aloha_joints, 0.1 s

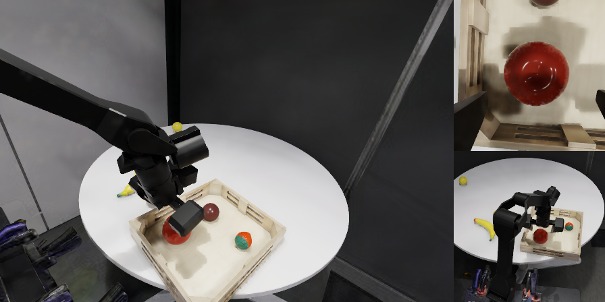R joints -24 105 71 -41 -8 -19, 361 -134 102, 29 3 -96, -7 -100 -5, 86. Camera 127 -410 475, 75 47 -47, 58 -81 11
[-0.416, 1.828, 1.235, -0.719, -0.138, -0.323, 1.00]

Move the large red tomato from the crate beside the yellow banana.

[-0.401, 1.882, 1.206, -0.632, -0.128, -0.307, 1.00]
